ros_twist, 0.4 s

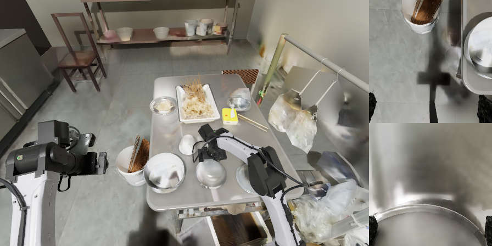R 450 -113 29, 19 -3 -98, 2 -100 3, 94. L 275 353 315, 46 -1 -89, 1 -100 2, 94. Camera -50 48 838, 69 -3 -72, -6 -100 -2

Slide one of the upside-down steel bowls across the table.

right_twist: {linear: {x: -0.055, y: -0.002, z: 0.002}, angular: {x: -0.01, y: -0.01, z: -0.02}}
right_gripper: {position: 0.094}
left_twist: {linear: {x: 0.000, y: 0.000, z: 0.000}, angular: {x: 0.00, y: 0.00, z: 0.00}}
left_gripper: {position: 0.094}
